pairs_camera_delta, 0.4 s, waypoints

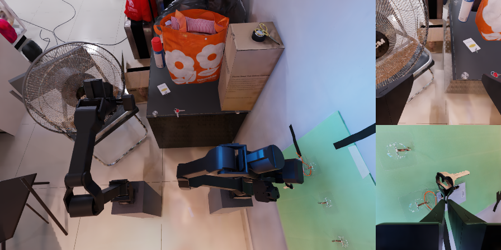R 301 157 574, 86 28 42, -49 24 84, 3. L -303 -104 784, -3 -32 95, 100 -7 1, 86. Camera 911, -1 -47 -88

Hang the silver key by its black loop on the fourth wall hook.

R: position x=-4 y=+35 z=-24 rotation rx=+1.1 ry=+12.7 rz=+24.9 grip=-3 | L: position x=+0 y=+0 z=+0
